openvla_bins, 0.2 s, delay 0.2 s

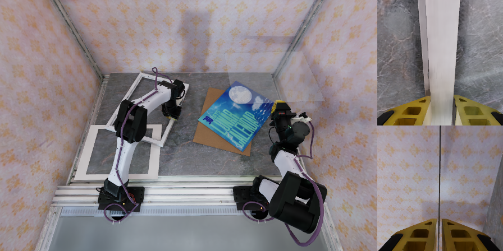R 385 -99 748, -1 -90 43, -1 43 90, 2. L -88 -44 969, 0 48 88, 95 27 -15, 17. Camera 852, 0 -49 -87

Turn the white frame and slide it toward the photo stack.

128 128 128 128 128 128 0 128 128 128 128 128 128 0
